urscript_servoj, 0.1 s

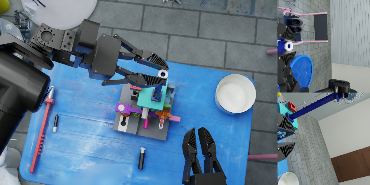R joints 0 -44 83 -95 -20 -56 -63, 262 -136 200, 99 12 -12, 8 -94 -34, 21. L joints -20 26 -28 -105 15 20 -73, 368 -41 343, -18 -95 -26, -98 19 0, 20. Camera 172 0 1089, 21 0 -98, 1 -100 0
servoj([-0.0025, -0.7604, 1.4567, -1.6509, -0.3453, -0.9786, -1.1034]) # right
rq_move(200) # right
servoj([-0.3472, 0.4580, -0.4900, -1.8363, 0.2659, 0.3494, -1.2674]) # left
rq_move(201) # left

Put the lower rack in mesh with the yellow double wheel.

rq_move(199) # right
servoj([-0.3455, 0.4559, -0.4936, -1.8248, 0.2627, 0.3396, -1.2684]) # left
rq_move(255) # left
